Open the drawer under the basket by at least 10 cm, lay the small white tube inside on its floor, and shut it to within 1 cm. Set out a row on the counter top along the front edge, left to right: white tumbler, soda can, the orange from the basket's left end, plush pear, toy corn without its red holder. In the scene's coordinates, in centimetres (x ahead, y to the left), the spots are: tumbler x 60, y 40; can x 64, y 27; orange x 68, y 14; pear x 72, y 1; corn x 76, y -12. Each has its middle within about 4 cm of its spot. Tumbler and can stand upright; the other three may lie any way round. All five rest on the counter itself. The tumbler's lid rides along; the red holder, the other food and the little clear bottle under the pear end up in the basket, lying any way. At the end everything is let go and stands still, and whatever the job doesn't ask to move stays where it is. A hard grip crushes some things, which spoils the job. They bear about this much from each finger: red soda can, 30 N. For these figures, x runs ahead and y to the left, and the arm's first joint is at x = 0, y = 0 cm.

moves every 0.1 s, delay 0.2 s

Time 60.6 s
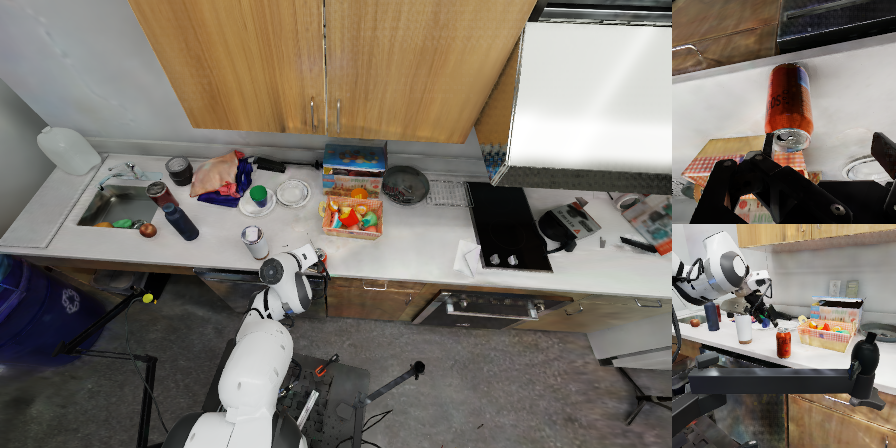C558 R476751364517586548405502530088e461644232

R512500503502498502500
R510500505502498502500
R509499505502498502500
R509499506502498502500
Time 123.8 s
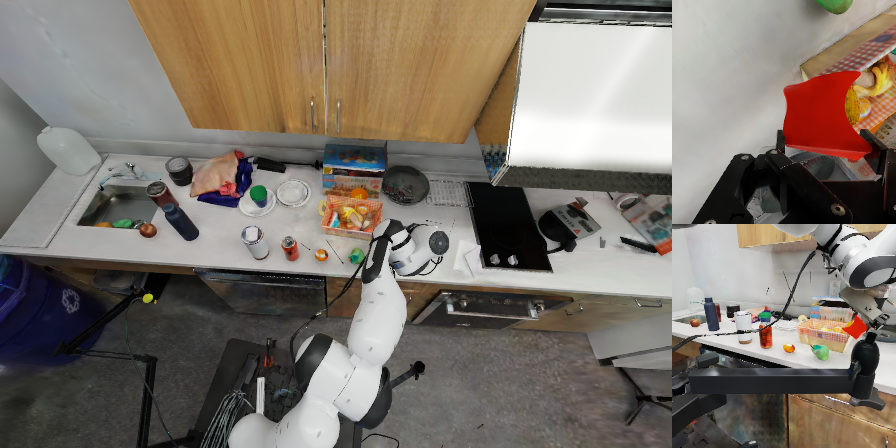C558 R560749392482581555424453545070e505672260

R526524487
R527528489
R530534488501498498490
R527529492502499498490
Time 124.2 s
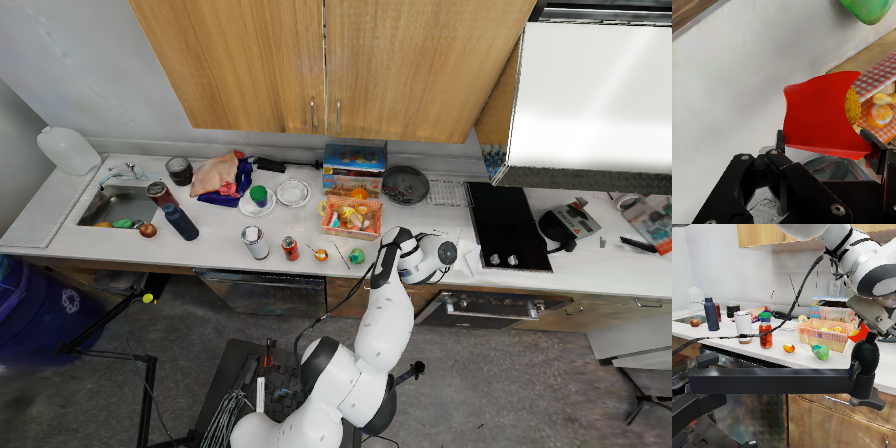C558 R566755385482582554424454545070e508673258

R529531493502499497490
R530533494502499496490
R531533495502500496490
R525531500499500489490
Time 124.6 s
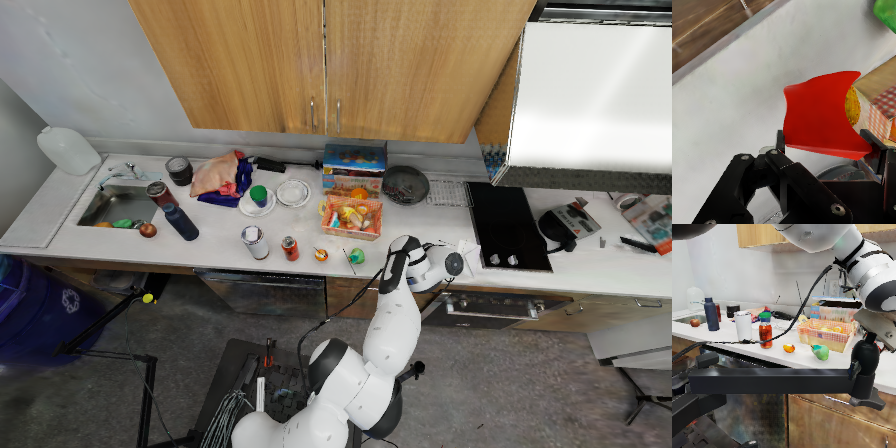C558 R571763379481583553423454545070e511675257

R518527505495500482490
R510519510491499476490
R502513513489499472490
R498504513488500471490
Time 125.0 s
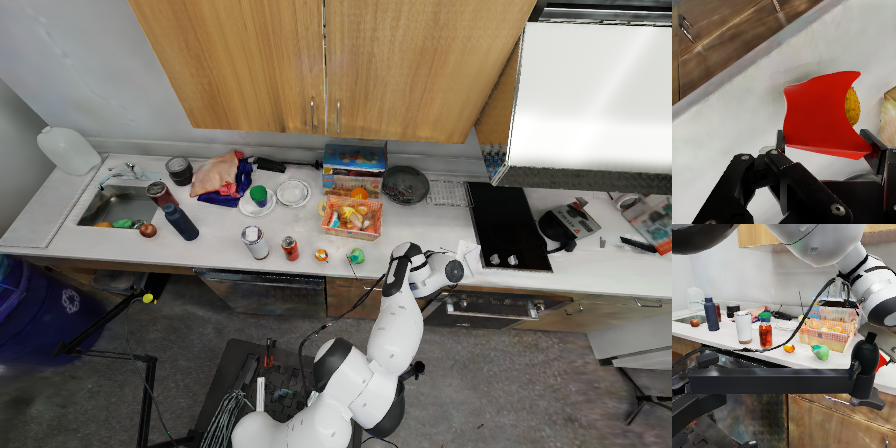C558 R577772376487586550420461546070e512678258

R497497510487500471490
R497492507487501471490
R498489507487501472490
R497488508488500472490
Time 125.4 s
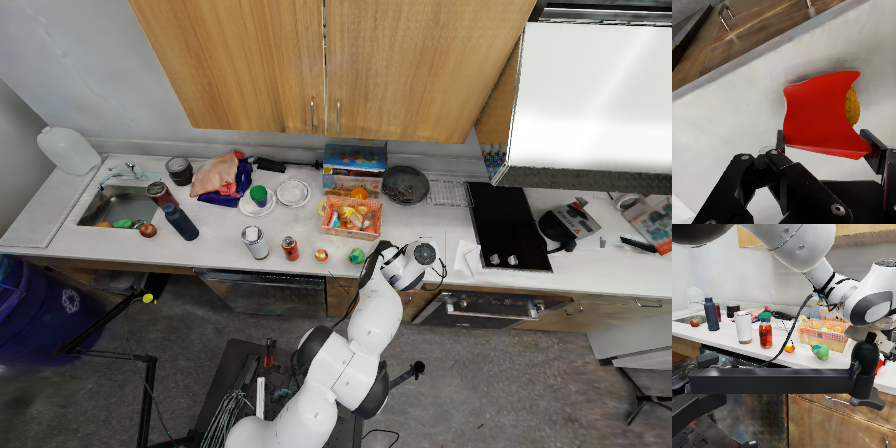C558 R575776379509592538413489548070e503676266

R495488510488499472490
R494489512489499471490
R492490513489498471490
R490491516489498472490
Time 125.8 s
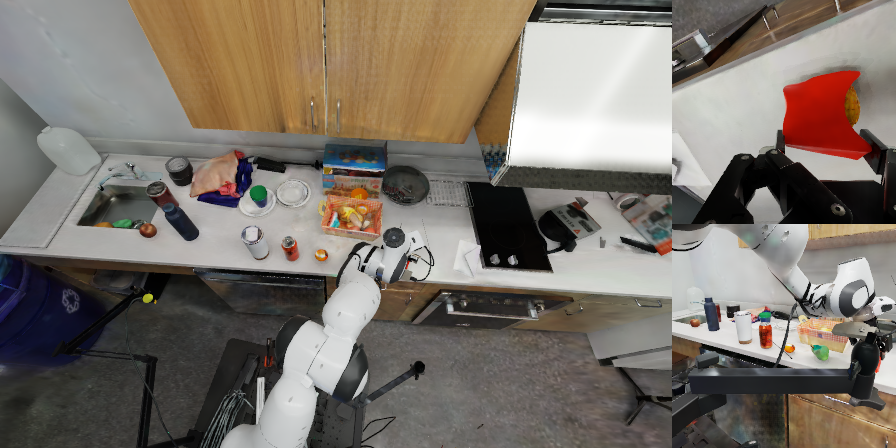C558 R573774379532592523414518549070e491674272

R489493518488497472490
R496494517489497476490
R503494515491497479490
R514491513494498485490
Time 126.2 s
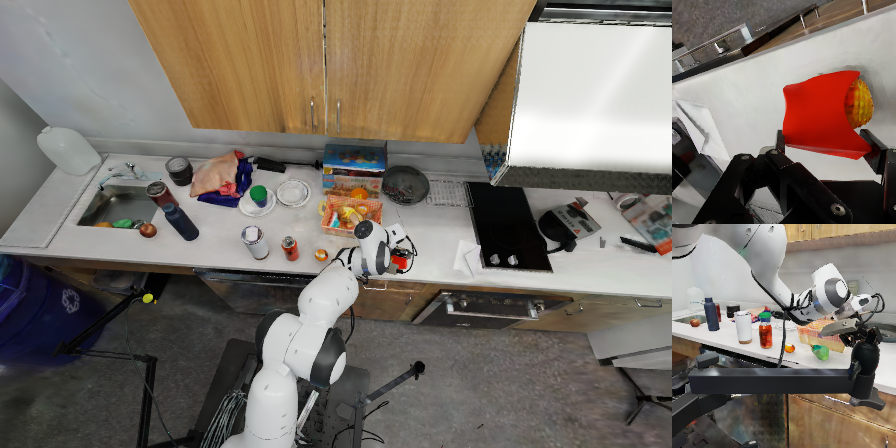C558 R570772379554583512422544545070e480674277

R522488511497498489490
R524479514500497495490
R522472516503497500490
R516458521507496507490
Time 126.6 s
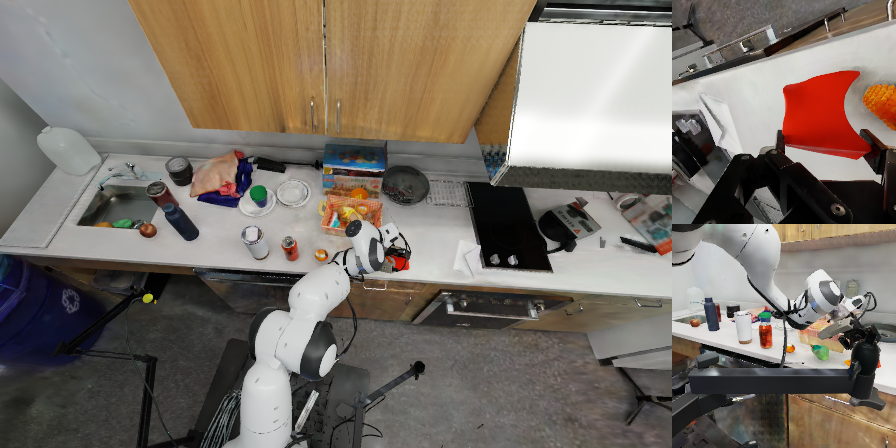C558 R572771377562578507427554542070e477676279

R510446524510495515490
R503453523508494512490
R499465520504494507490
R494482518501495502490
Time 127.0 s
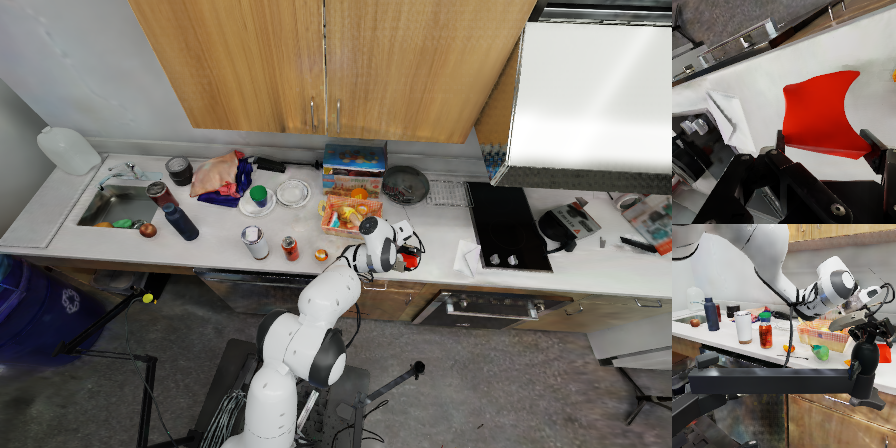C558 R579762377555582512424544547070e482674276

R489496519499495500490
R490501519499495499490
R492500518499496499490
R497499515499497499490
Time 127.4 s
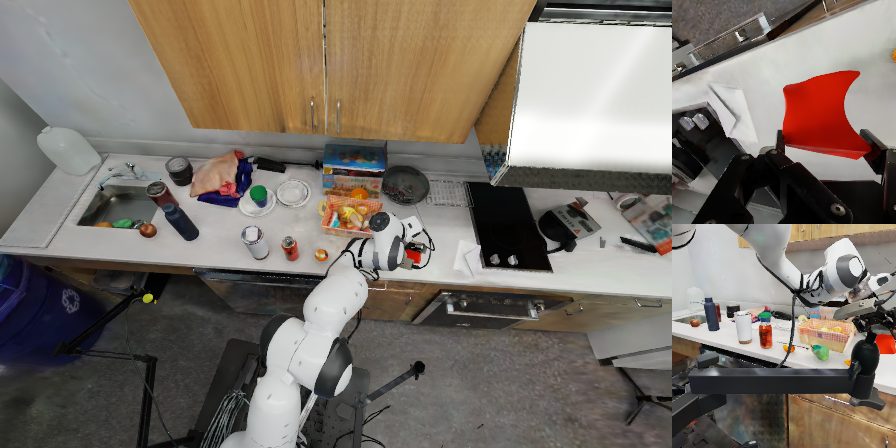C558 R580756378551584515421539548070e484671273

R501498511
R503499507
R503500504
R502500501
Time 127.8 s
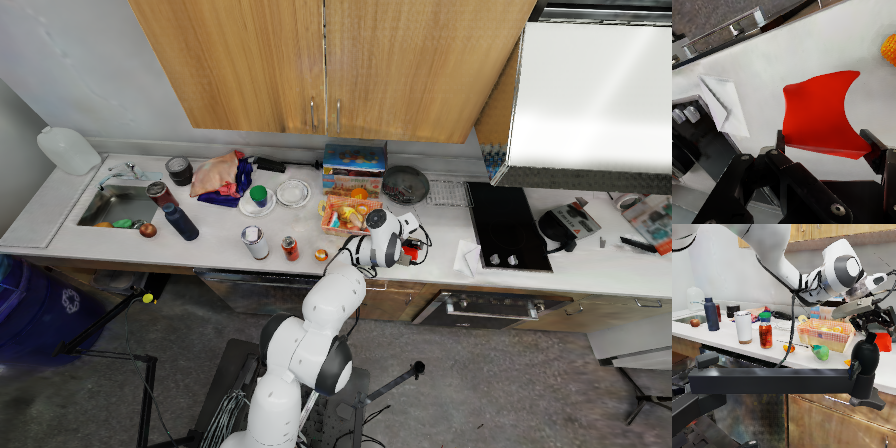C558 R578756381551584516420540545070e484672274

hold
R501499498
R501499498
R501499498
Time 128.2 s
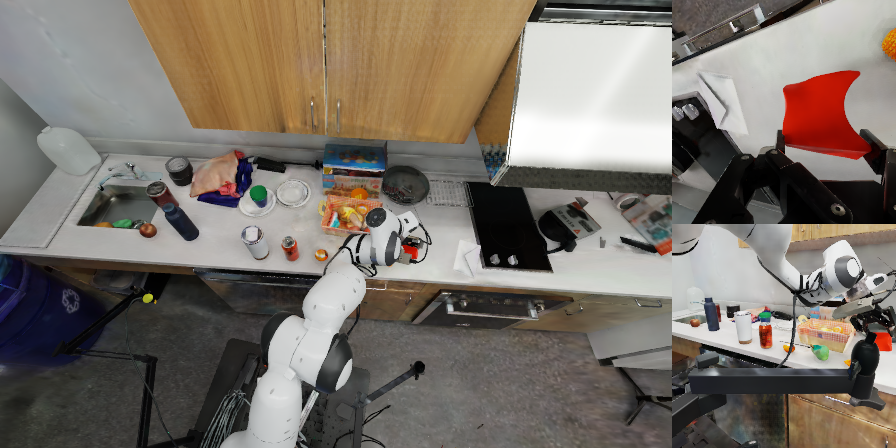C558 R578756383551584516420540545070e484673274

hold
hold
hold
hold
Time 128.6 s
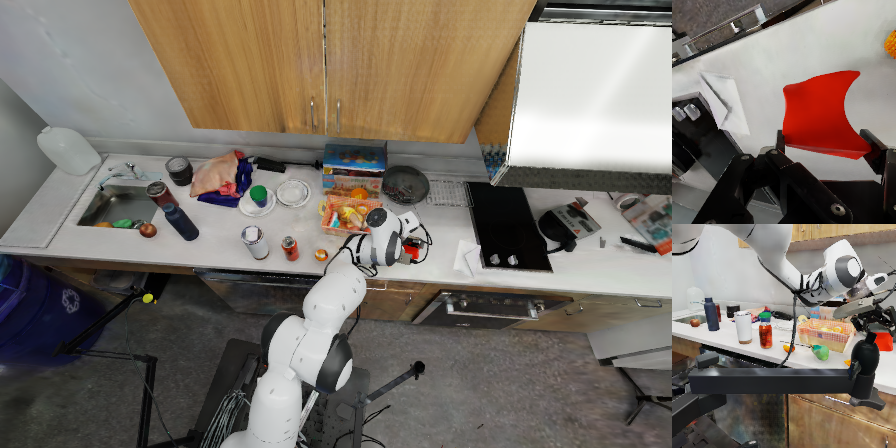C558 R579756382551584516420540545070e485673274

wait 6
R491487506504500507490
R484474513509501514490
R475468521512501518490
R470465524512502519490
R472472522510501516490
R468483524509501514490
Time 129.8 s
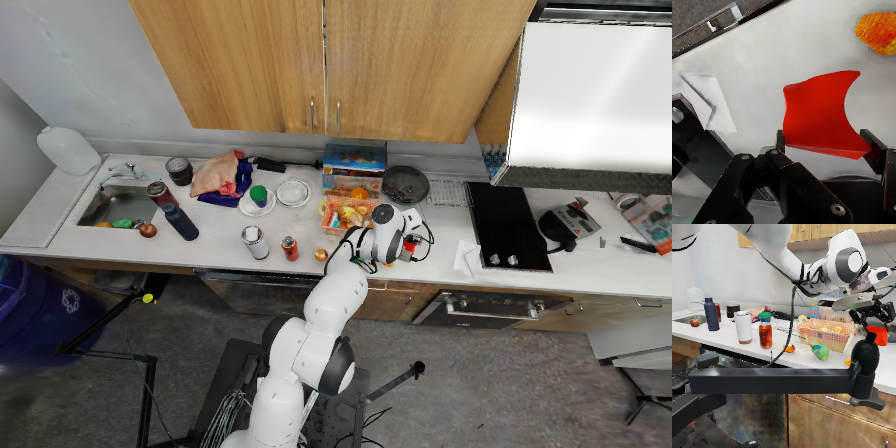C558 R574751387541588523417526549070e486672273

R466493526508501513490
R463498528508502513490
R472500522506502510490
R473500523506502510490
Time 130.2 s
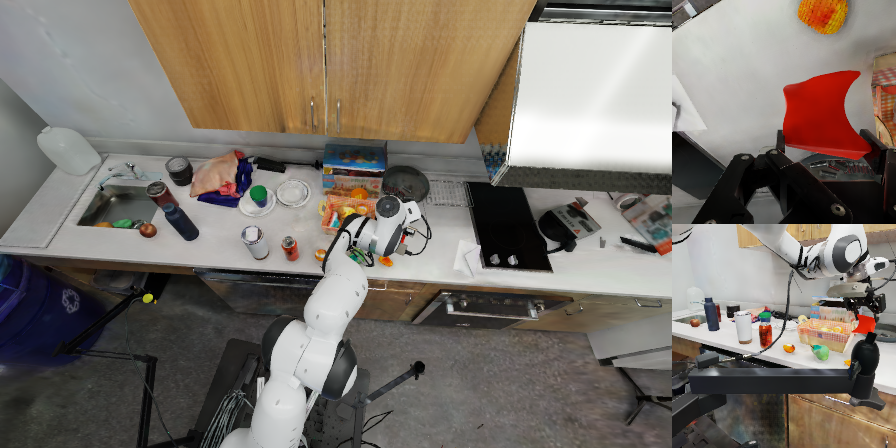C558 R563744394528591531414509551070e486671271

R473501525506503511490
R469502529507504513490
R476503525506504510490
R476503526506505510490
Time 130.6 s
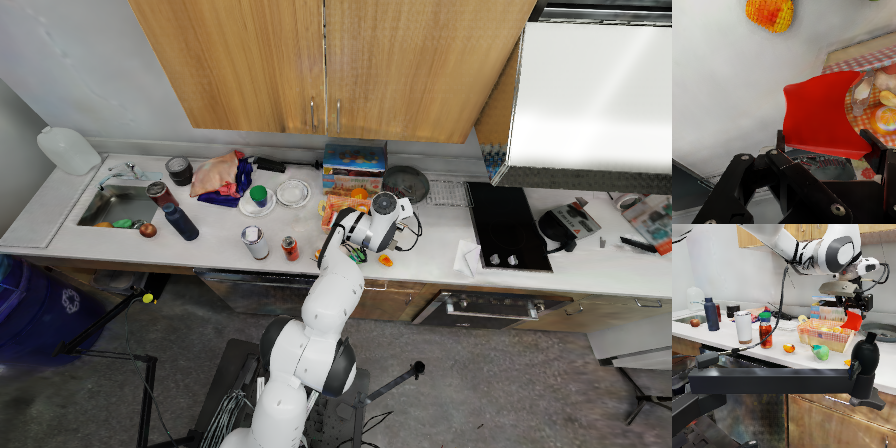C558 R552744401518591537414497550070e486671272

R474503528507505511490
R470503531508505513490
R477503527507505510490
R478503528507505510490
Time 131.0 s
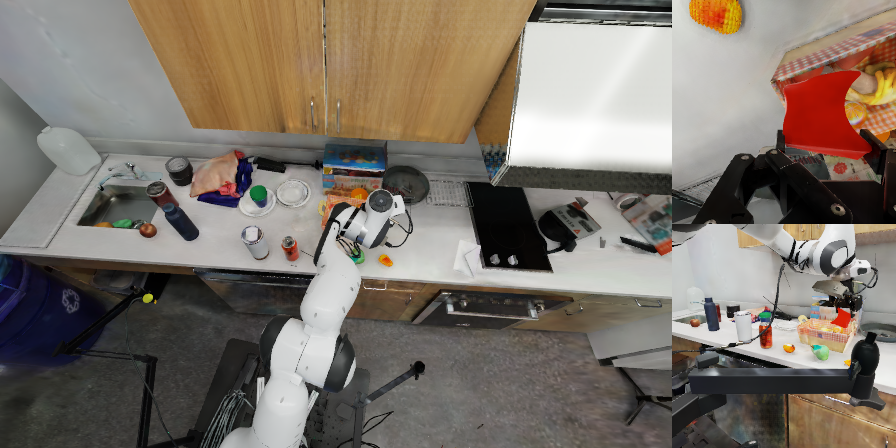C558 R542744408509590542415485551070e485672273

R477504530508505511490
R472504534509505513490
R480504529508505510490
R484514529508506509490
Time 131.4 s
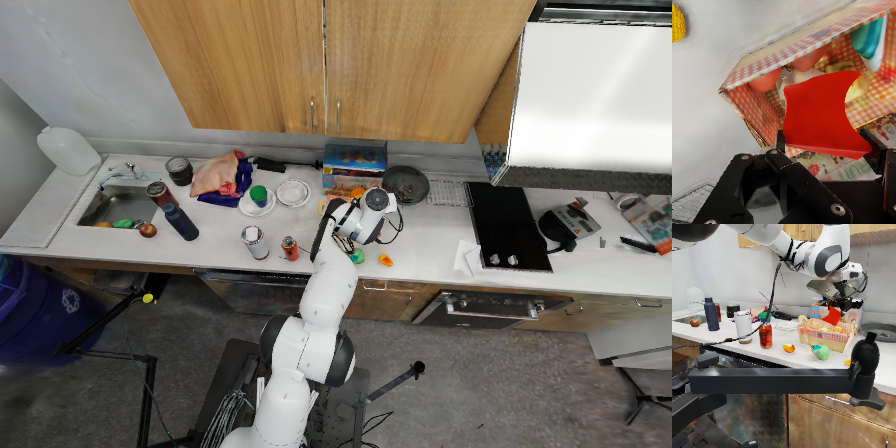C558 R531744415499588547418473550070e485675275

R487523529508506509490
R489528529507506509490
R494536526507506508490
R500538523506505506490
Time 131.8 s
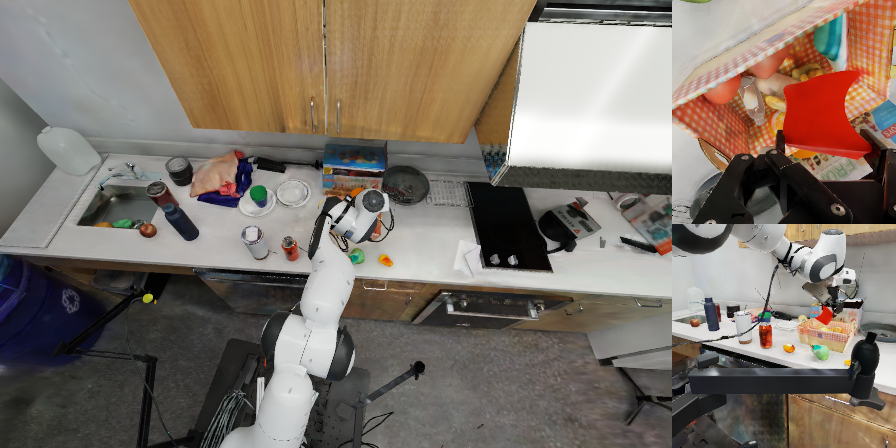C558 R523747421492585551421463549070e485678278

R504537520505505505490
R507526515505504503490
R509521513504504502490
R510517510504503501490
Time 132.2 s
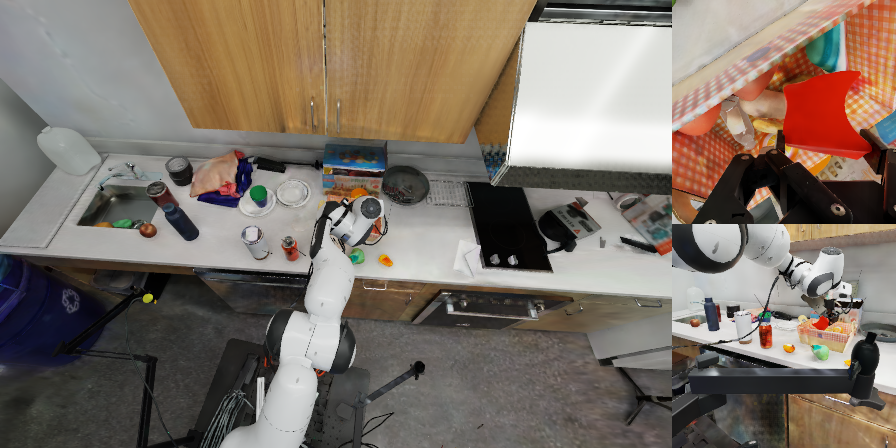C558 R519758426488583554425457550070e487684281

R510516509504503501490
R510515508504502501490
R510513507504502501490
R510511507503502501490
